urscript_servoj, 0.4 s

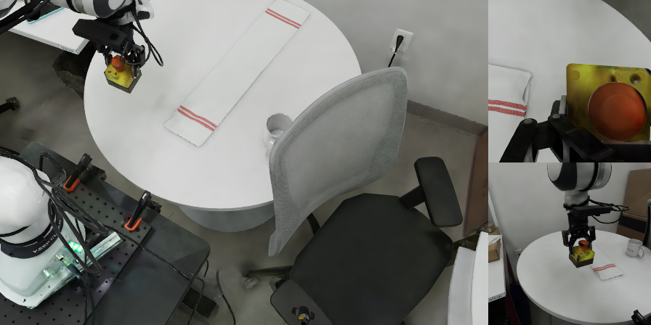R joints 16 20 0 -126 4 130 6, 457 144 182, -29 -1 -96, -12 99 2, 76. Camera -7 -526 1098, 38 23 -90, 51 -86 0
servoj([0.2762, 0.3448, -0.0008, -2.2047, 0.0767, 2.2761, 0.0999])
rq_move(36)

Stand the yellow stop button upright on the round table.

servoj([0.3558, 0.7516, 0.0184, -1.8322, 0.0293, 2.2515, 0.1290])
rq_move(152)
